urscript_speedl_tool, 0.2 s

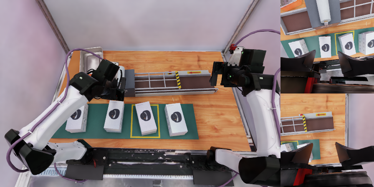R 359 596 417, 2 70 72, 100 0 -3, 86. L -138 637 365, 11 84 53, 99 -2 -17, 86. Camera 855, -2 86 51, 100 2 0

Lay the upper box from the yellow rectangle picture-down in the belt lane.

speedl(in_tool([0.000, 0.000, 0.000, 0.00, 0.00, 0.00]), a=5) # right
rq_move(0) # right
speedl(in_tool([-0.063, 0.116, 0.050, -0.20, 0.02, -0.54]), a=5) # left
rq_move(0) # left
